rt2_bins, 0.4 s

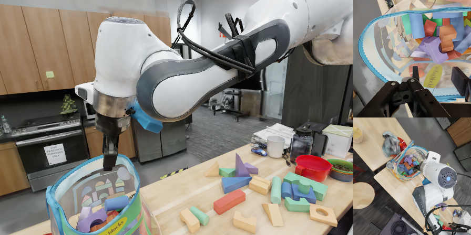R 506 557 359, 40 13 -91, -89 32 -34, 50. Camera 59 635 585, 79 -55 -28, -59 -81 -7

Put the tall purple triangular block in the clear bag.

0 119 93 136 137 129 127 112
